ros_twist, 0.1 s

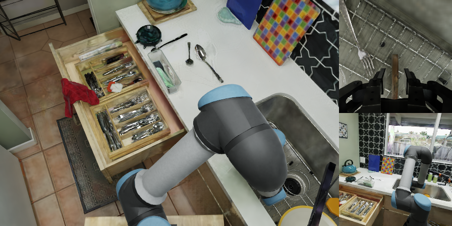R 321 -416 -116, 0 1 -100, 53 85 1, 27. Camera -91 -41 1058, 51 -1 -86, -2 -100 0

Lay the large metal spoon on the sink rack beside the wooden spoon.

twist: {linear: {x: -0.003, y: 0.001, z: 0.232}, angular: {x: 0.00, y: 0.00, z: 0.00}}
gripper: {position: 0.027}
